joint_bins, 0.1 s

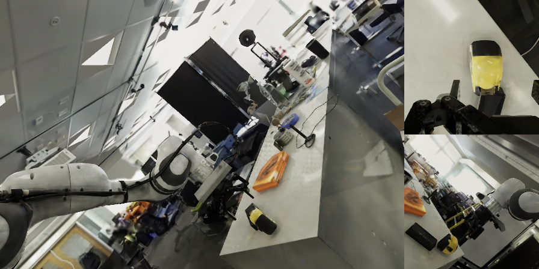R joints -5 8 18 -122 -4 129 -45, 546 123 119, 0 -1 -100, -87 50 -1, 87. Camera 232 -531 442, 55 83 -8, 52 -41 -75

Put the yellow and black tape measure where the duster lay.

128 130 128 127 127 131 128 254
